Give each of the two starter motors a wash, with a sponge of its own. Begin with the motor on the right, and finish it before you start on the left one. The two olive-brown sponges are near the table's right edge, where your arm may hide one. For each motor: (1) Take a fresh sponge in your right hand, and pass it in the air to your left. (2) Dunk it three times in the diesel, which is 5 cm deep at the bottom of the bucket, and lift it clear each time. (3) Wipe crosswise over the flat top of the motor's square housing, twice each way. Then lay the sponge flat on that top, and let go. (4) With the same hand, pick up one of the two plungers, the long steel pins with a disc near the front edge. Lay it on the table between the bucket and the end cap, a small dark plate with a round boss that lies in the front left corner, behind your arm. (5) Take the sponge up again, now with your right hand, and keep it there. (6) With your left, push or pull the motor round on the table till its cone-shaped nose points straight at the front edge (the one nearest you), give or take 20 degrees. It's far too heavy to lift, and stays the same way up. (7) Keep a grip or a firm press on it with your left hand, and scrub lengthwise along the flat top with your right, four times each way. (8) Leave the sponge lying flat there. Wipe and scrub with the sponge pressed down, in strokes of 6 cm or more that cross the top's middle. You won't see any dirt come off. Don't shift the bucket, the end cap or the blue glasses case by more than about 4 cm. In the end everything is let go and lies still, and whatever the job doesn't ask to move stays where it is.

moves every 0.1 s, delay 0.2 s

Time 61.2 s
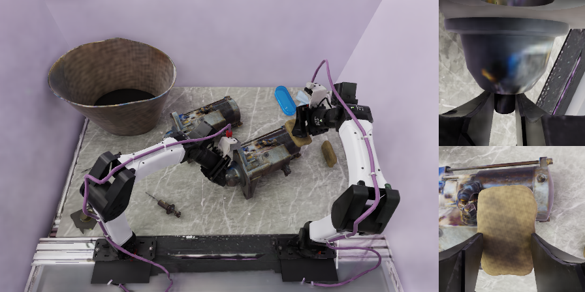C559 R574688376460575552590520540052 L513714342566575491542453422022

L532481471493480493490
L533482472493480492490
L534481475493480492490
L534480476493480491490
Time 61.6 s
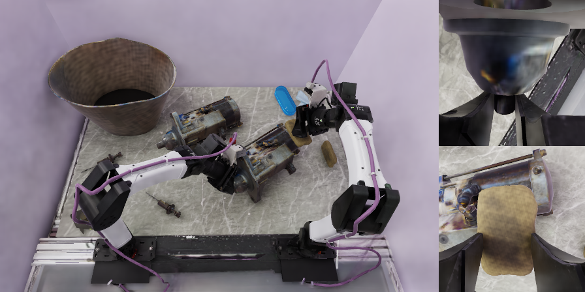C559 R575688376460575552590520540052 L519714335566575500554453430022

L535478478494480491490
L536478479494480491490
L537478481494480490490
L542475477493479489490
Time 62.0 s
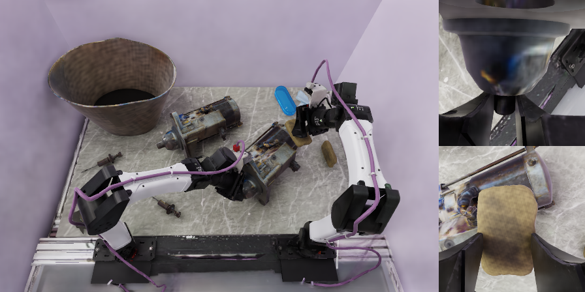C559 R575688376460575552590520540052 L527714329565575512564454439022

L548474479493474489490
L549473482493477488490
L546472485493479488490
L547472487494479487490
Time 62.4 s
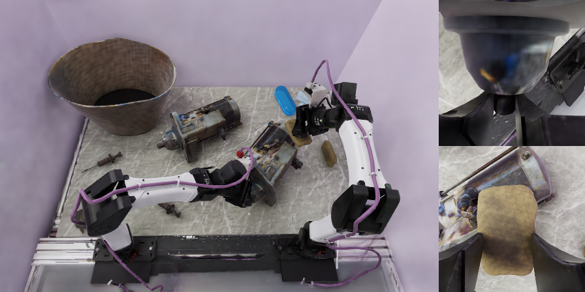C559 R575688376460575552590520540052 L533714325563575521572454448022

L548471490494479487490
L548471491495479486490
L548472494495479486490
L549470495496479485490
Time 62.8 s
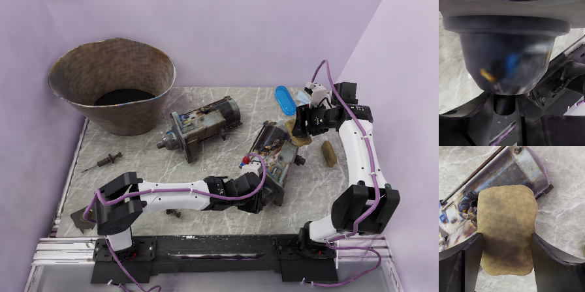C559 R575688376460575552590520540052 L541714322559575531579454460022

L552468497496478484490
L559467497496474484490
L557468500497476482490
L547466502498479483490
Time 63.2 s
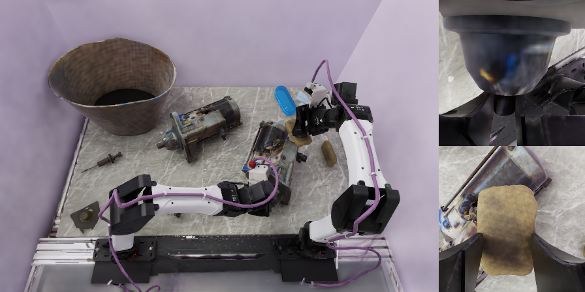C559 R575688376460575552590520540052 L549714320554575539584454471022

L540465504499483483490
L537466504499485484490
L535465504499486483490
L534466504499487483490
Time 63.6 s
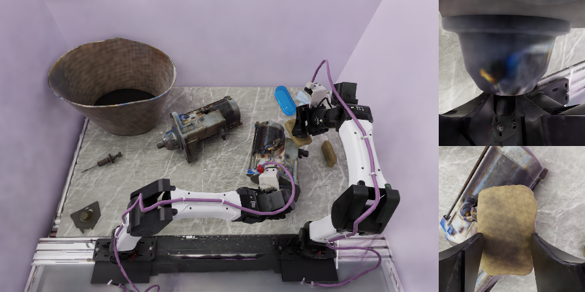C559 R575688376460575552590520540053 L558714320548574547587453485022

L533464504499488483490
L532463505500488483490
L532462505500489483490
L532461505500489482490
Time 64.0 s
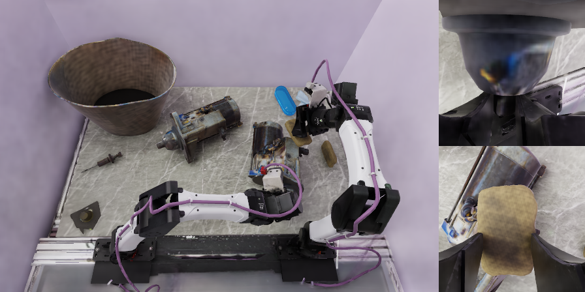C559 R575688376460575552590520540052 L561714320546574550588453490022

L529460505500490482490
L527460504500491482490
L525459504500492482490
L525459504500493481490
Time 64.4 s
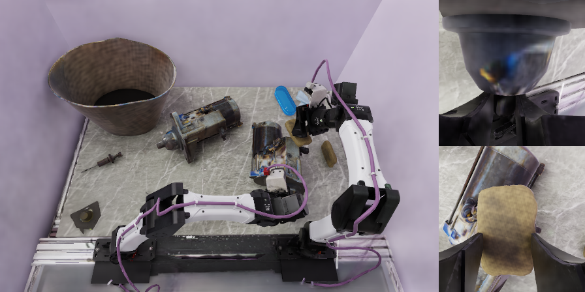C559 R575688376460575552590520540053 L563714320543574552588454493022

L524458504500493481490
L500500500500500500490
hold
hold
hold
hold
hold
hold
L501498500
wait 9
R498508502500498500490
R497516504499496500490
R495524504499497500490
R494531503500497500490
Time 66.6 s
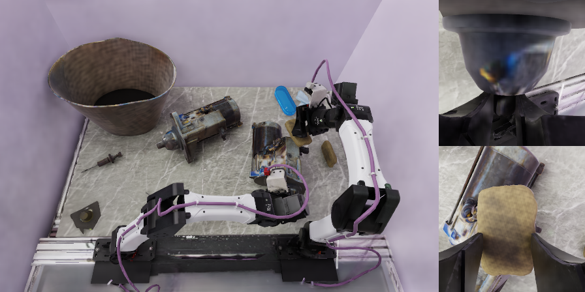C559 R575688376460576552590520540052 L563714320542574552589454493022

R493534499499497500490
R493530498498498500490
R493526495497498499490
R493526491494498499490
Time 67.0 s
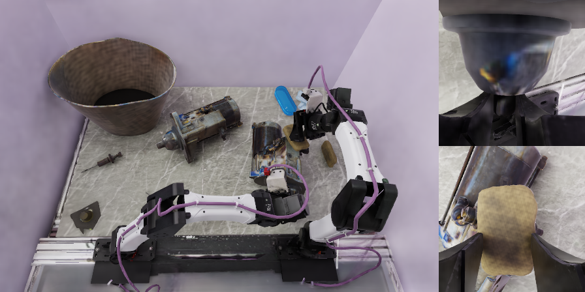C559 R574697376460577549589522539052 L563714320542574552589454493022

R492525477491498500490
R491525464489498501490
R488525443488498501490
R486526422485498501490
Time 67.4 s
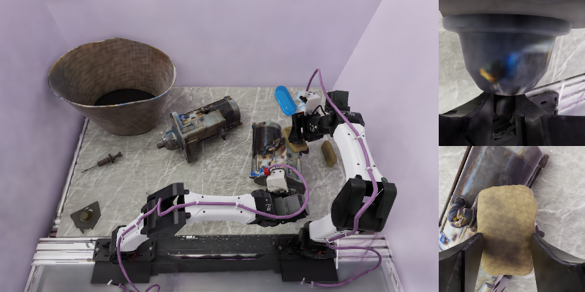C559 R574698376460577550589521540052 L563714320542574552589454493022

R485526410482498501490
R485528407479498502490
R489527435483498501490
R494523464488499500490
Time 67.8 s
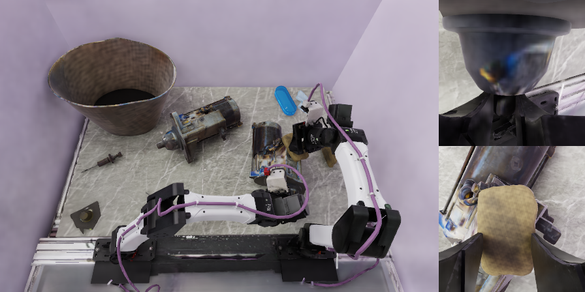C559 R573697364460574554589518541052 L563714320542574552589454493022

R499520500491499499490
R502517526494499499490
R504515545495499498490
R505514560497499498490
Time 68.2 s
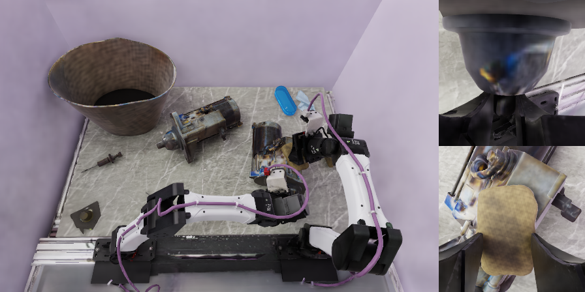C559 R571698358460576552589520541052 L563714320542574552589454493022

R504517552497499498490
R503517539497499498490
R498522500492499499490
R494526469487499500490
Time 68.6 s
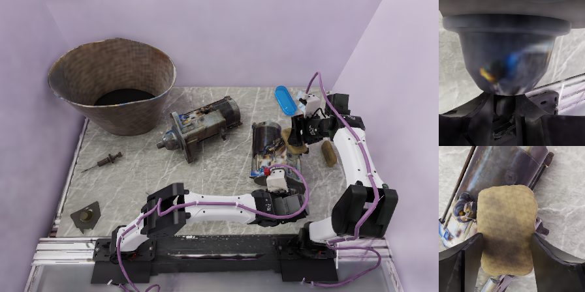C559 R573698375459576550589522541053 L563714320542574552589454493022

R491526442486499500490
R489526420485499500490
R488526406482499501490
R487528402480499501490
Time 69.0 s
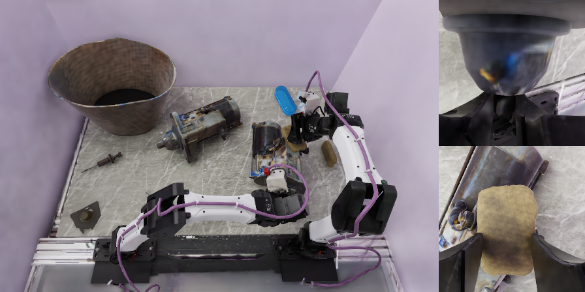C559 R573698373459574553589519542052 L563714320542574552589454493022

R491527432483499500490
R495523462488499499490
R500520500491499499490
R503516528495499498490
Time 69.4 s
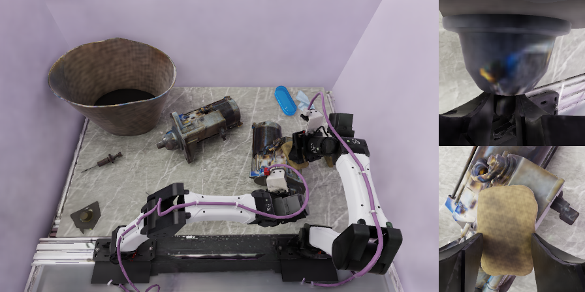C559 R571697357459575552589519541053 L563714320542574552589454493022

R506515548496500498490
R507514562
R506516554
R504517541
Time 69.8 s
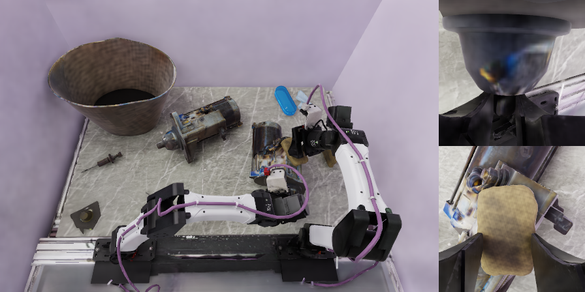C559 R572697368459576550589521541053 L563714320542574552589454493022

R499523501492499499490
R495527470487499500490
R492526443486499500490
R490526420485499500490
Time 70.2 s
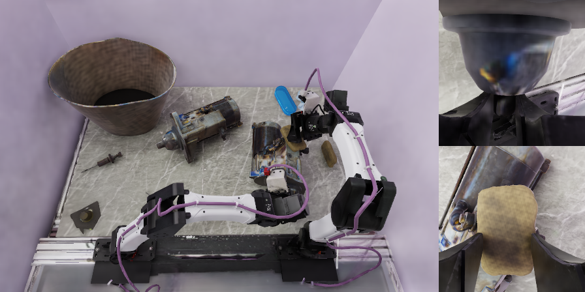C559 R573698377458576550589522541053 L563714320542574552589454493022

R489526407482499501490
R488529403479499501490
R492527432483499500490
R496523463488500499490
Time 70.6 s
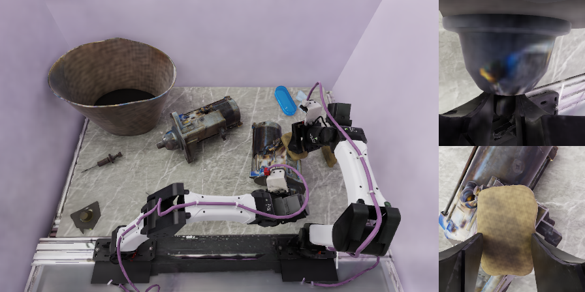C559 R572697365459574553589519542052 L563714320542574552589454493022

R501520499491500499490
R504517526495500498490
R506515546496500498490
R507514561498500498490
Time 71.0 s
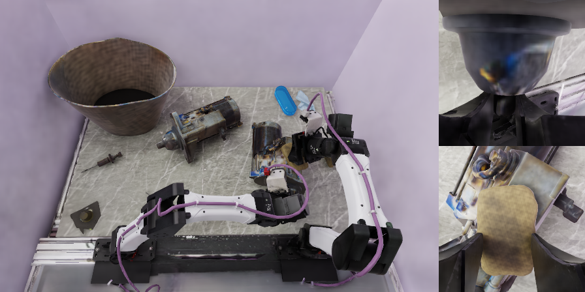C559 R571698358459576551589520541052 L563714320542574552589454493022

R506516554
R505517541498500498490
R500523501492500499490
R495527470486499500490
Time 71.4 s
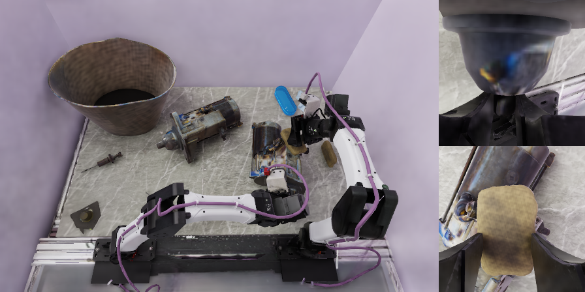C559 R573698376458576550589521541052 L563714320542574552589454493022

R493526443486499500490
R490526421485499500490
R489526407482499501490
R488529402479499501490
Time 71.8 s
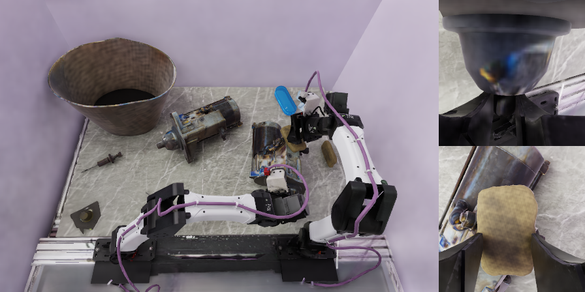C559 R573698373459574553589519542053 L563714320542574552589454493022

R492527433482500500490
R497523463488500499490
R501520499491500499490
R504517527495500498490
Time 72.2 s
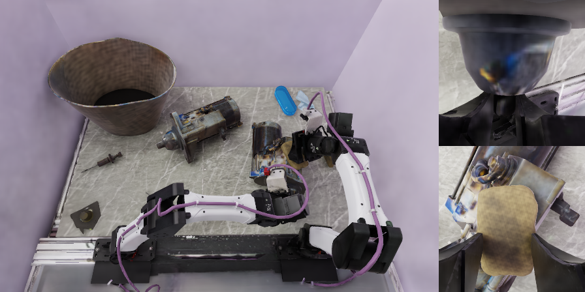C559 R571698357459575552589520541053 L563714320542574552589454493022

R506515546496500498490
R507513561
R506516554
R505517541
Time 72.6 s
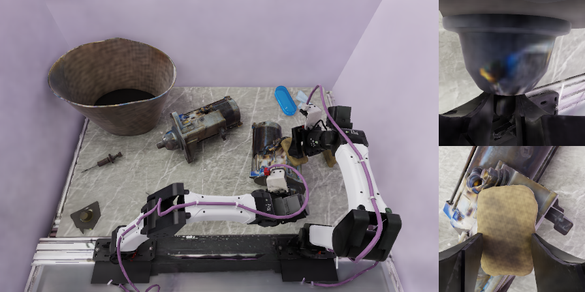C559 R572698365459576550589521541053 L563714320542574552589454493022

R502518517498500498490
R501516502
R499513487
R497511477500500498490
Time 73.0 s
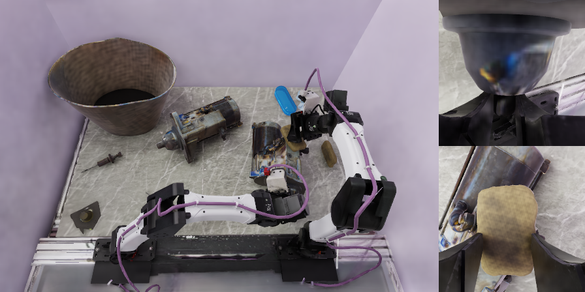C559 R573698377459576550589521541053 L563714320542574552589454493022

R496509467
R494508459498500499490
R494509461496499500490
R494511466495499500490
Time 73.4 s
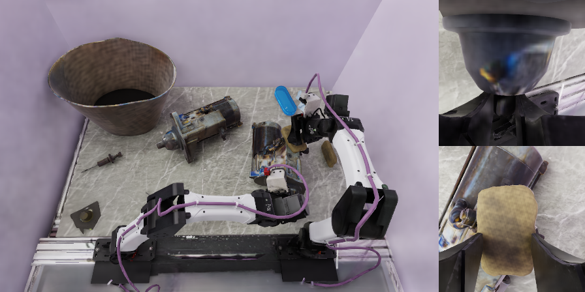C559 R573698375460574554589518542052 L563714320542574552589454493022

R495512475494499501490
R495512482494499501490
R495511485495499501490
R496511487495499500490
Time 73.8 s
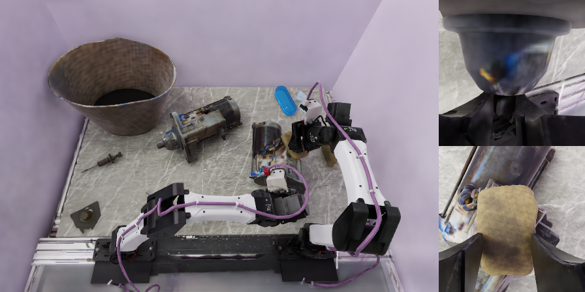C559 R572697369460574555589518542052 L563714320542574552589454493022

R496510487496499500490
R496510488496499500490
R496509489496499500490
R496508491496499500490
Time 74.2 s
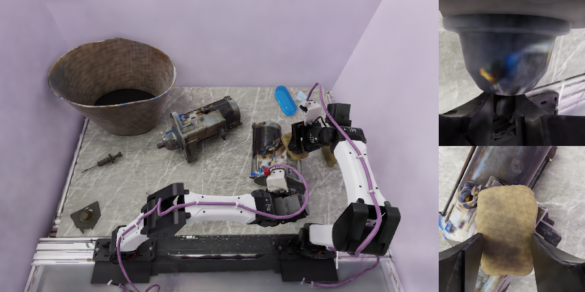C559 R572698368460574554589518542052 L563714320542574552589454493022

R497507493496499500490
R498507494496499501490
R498507494496499501490
R498506494496499501490
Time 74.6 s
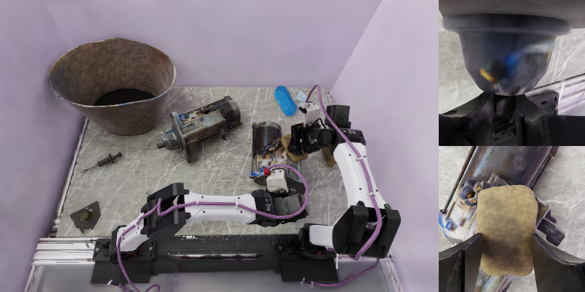C559 R572698367460574554589518542052 L563714320542574552589454493022

R498505495497500501490
R499504496
R499501498498500501490 L500500500500500500508
R500499500499500500490
R500499500499500500530 L500500500500500500518
R500498501500500500530 L500500500501501500517
R501498501500500500533 L500500500501502501526
R502496505502501500509 L496505501502503504513
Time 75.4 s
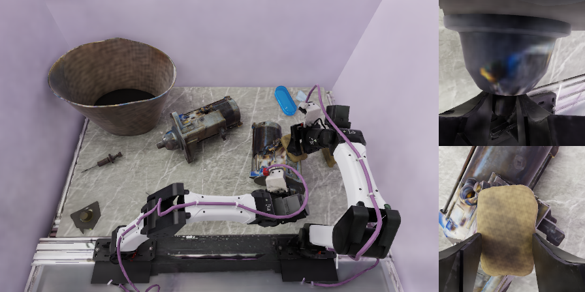C559 R572699366460575553589518542067 L564714320543574552588452496032

R503494508503501500505 L495506501502503505509
R503493509504501500500 L494506501502503505500
R503493509504501500500 L494506501501502505500
R503493509504501500500 L494506501501502504500
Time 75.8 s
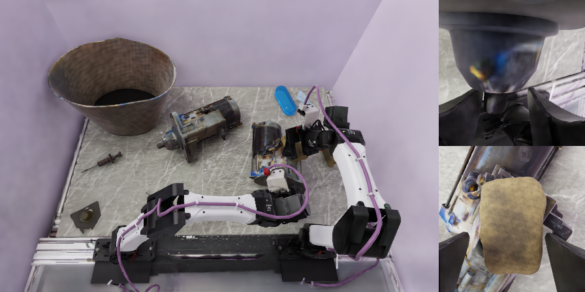C559 R571700364459576550589520542087 L565713319544573552587450496051

R503490509504500500500 L494505500500501503500
R502486508504500500500 L493503499500500503500
R503472506504500500500 L489496494
R503459502503500500500 L485489489
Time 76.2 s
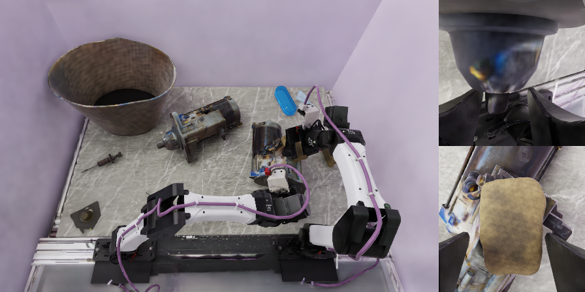C559 R571699365459576551589520542087 L564713319544573552587452493051

R505452498 L480478484
R505452493 L476467480
R514469492494501499500 L468458491501499499510
R521484494490502498500 L462454505502499499510
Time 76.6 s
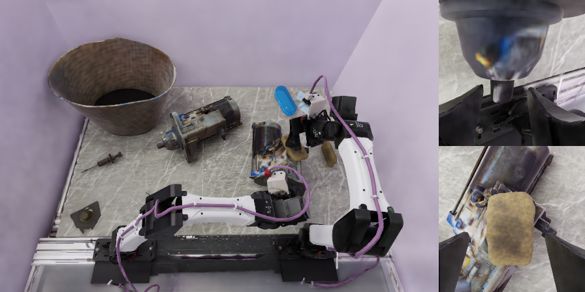C559 R573684368461572557589516542087 L562709315544574551588454491051

R536508501486504495500 L454452526503499499521
R548525506483505492500 L450450540504500500514
R559538512481506489500 L446451552505500500520
R567543515481507487500 L445453555504501501511
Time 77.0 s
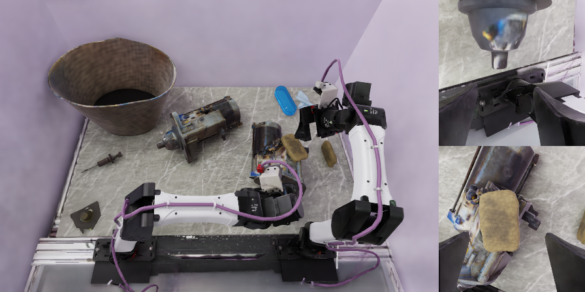C559 R580681370464577553591517537087 L554695315548571551586450489069

R570544518481507485500 L445458552504504501512
R572543518482507484500 L447463548503506502505
R568543518483507484500 L446468548503507502500
R566544518483507485500 L446470548503507502500
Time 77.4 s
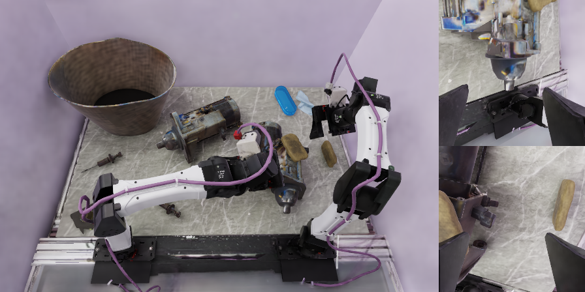C559 R599695377476589540596515524087 L538676333550566556584447488086

R545546513487505488500 L447471548503508501500
R527546510490503491500 L448469547503509500500
R512530502495500494500 L449468548503510499500
R507514501498500495500 L450467549504510497500
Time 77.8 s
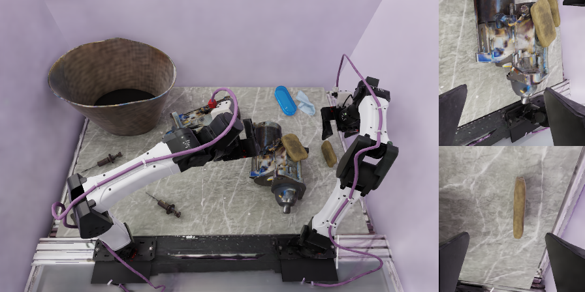C559 R616710383489596526599507515087 L521666351551564558584448485088

R504505500500499496500 L453472544504510497500
R502502499 L459478539504511497500
R501502498 L473485526502511497500
R500502497 L485492517501510497500
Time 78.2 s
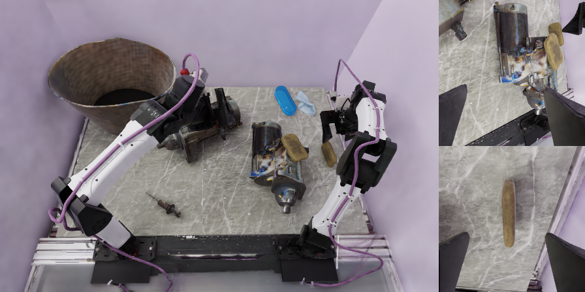C559 R619715384493597525599504514087 L501655371553561560583447480088

R499501497 L497500508499508498500
R499500498 L504505503498507499500
R499498498 L506504502498505499500
R500497500 L505502503498503498500
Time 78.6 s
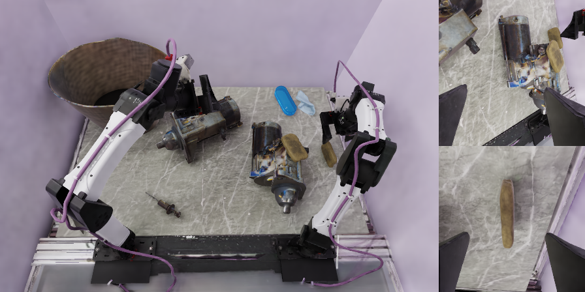C559 R619716384494597524599503514087 L496652375556558558581447475088

R500497500 L504501504499502498500
R500497500 L504501504
R500497500 L503501504
R500497500 L502501504
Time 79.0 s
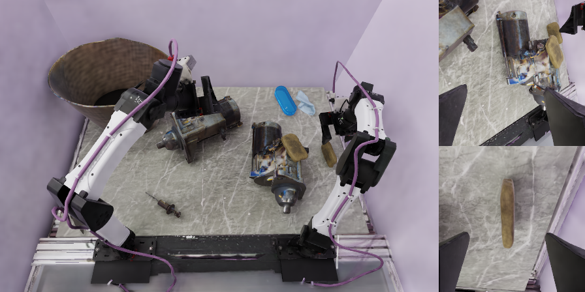C559 R619716384494597523599503515087 L497653375558559556580447473088

R500497500 L501499504
R500497500 L500497503
R500497500 L500497502
R500497500 L500497502
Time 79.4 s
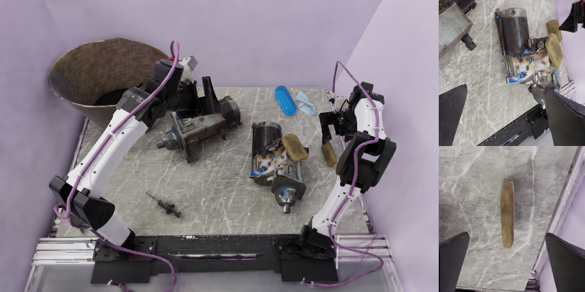C559 R619716384494597523599503515087 L497654375559560554580446473088

R500497500 L500498502
R500498500
hold
hold
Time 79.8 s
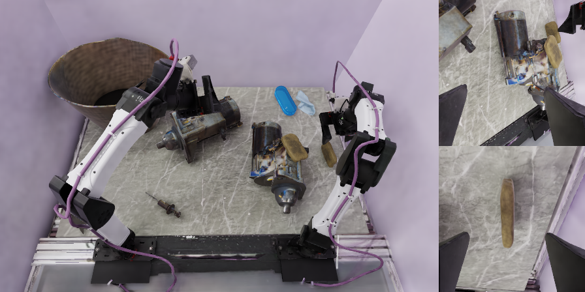C559 R619716384494597523599503515087 L497653376559559555579445472088

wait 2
R499505501499500501494
R499510502499501501494
R499523504499501501480
R499536507499502501484
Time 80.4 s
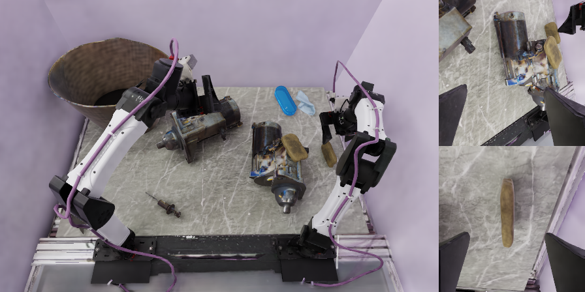C559 R619715384494597524599502515085 L497653376560558555579445472088

R498544509499502501477
R498547511500502501488
R498545513500502500484
R499543512499502501492
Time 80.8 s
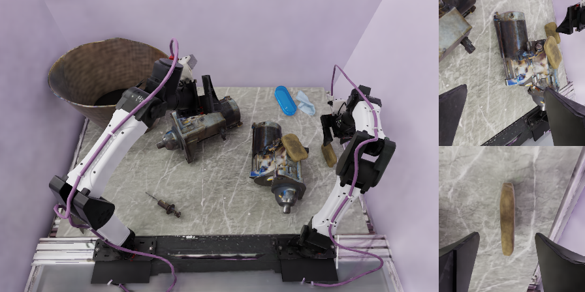C559 R619722384494597524599502515056 L497653376560558555579445472088

R499535510499502501492
R500529508499503501500
R499523504498503501500
R499520502497503501500
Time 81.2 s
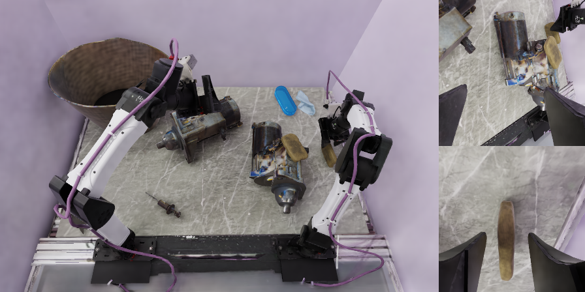C559 R619728387494597525599502516047 L497653376560558555579445472088

R498520501497502501500
R498520500496502501500
R499519500497502501500
R499519499496502501500
